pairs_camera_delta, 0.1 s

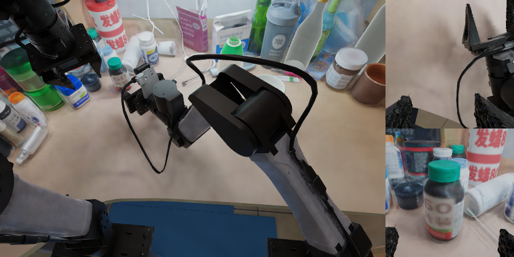R -173 -133 677, -68 -57 46, 73 -58 35, 86. L -220 -103 460, 3 39 92, 88 -45 16, 56. Camera 557, -4 -55 -84

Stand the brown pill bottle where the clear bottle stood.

R: position x=-3 y=+3 z=+3 rotation rx=-0.2 ry=+0.1 rz=-1.1 grip=-1 | L: position x=+0 y=-1 z=+2 rotation rx=+0.1 ry=-0.4 rz=+0.0 grip=+1
